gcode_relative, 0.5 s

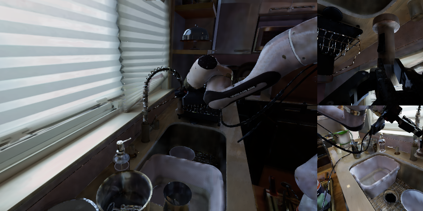R 564 -300 266, 44 -62 -65, 81 58 -1, 22. Camera 311 525 529, 42 -84 -34, -89 -45 1

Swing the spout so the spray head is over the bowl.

G91 G1 X-13.9 Y24.8 Z-8.0 A-0.6 B-0.5 C1.1 S22.5
